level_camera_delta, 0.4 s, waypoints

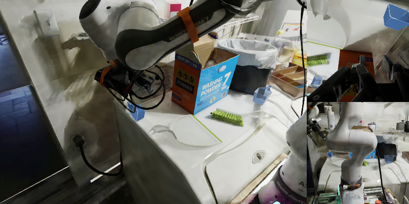R -27 351 581, 34 85 40, -75 -1 66, 31. Camera 559, 0 58 82, 100 0 0

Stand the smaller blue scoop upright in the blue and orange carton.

R444652538507511500499
